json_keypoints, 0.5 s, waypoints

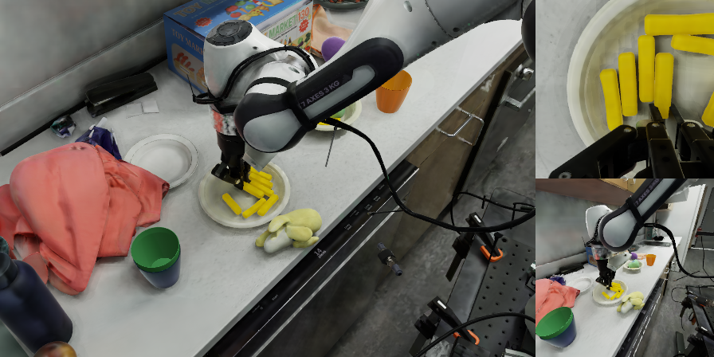R 639 83 16, 0 0 -100, 9 100 0, 11. Camera 247 611 802, 34 -55 -77, -86 -52 -1
{"arm": {"points": [639.2, 82.7, 136.3, 637.3, 67.3, 16.3, 640.2, 97.9, 16.2]}}

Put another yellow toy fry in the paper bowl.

{"arm": {"points": [636.6, 69.4, 165.1, 635.7, 59.4, 45.1, 636.8, 79.6, 45.1]}}
